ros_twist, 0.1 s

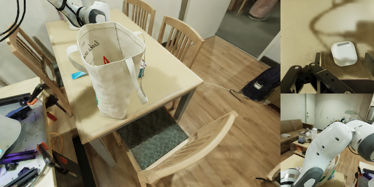R 506 316 16, -23 -30 -93, -94 31 14, 76. Camera 358 -417 605, 31 54 -78, 87 -49 1

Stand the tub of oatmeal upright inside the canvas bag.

twist: {linear: {x: 0.000, y: 0.000, z: 0.000}, angular: {x: 0.00, y: 0.00, z: 0.00}}
gripper: {position: 0.076}
